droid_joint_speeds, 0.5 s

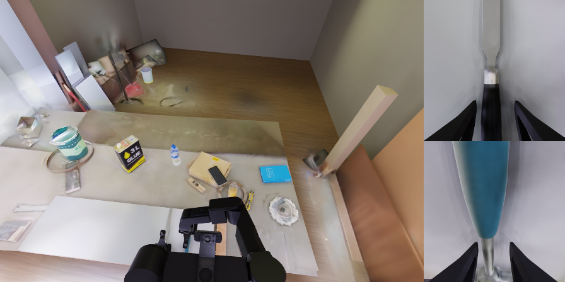R joints -62 -12 104 -77 -1 75 38, 300 128 41, 21 -1 -98, 3 100 0, 36. L joints -31 -31 -18 126 17 34 -60, 186 256 39, 42 2 -91, 5 -100 0, 44. Camera -127 -17 1281, 69 4 -72, 7 -100 2

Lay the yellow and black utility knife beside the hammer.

[-0.05, 0.04, -0.06, -0.07, -0.11, 0.06, 0.08, 0.62, 0.00, -0.02, 0.02, 0.08, -0.03, 0.02, -0.09, 0.55]
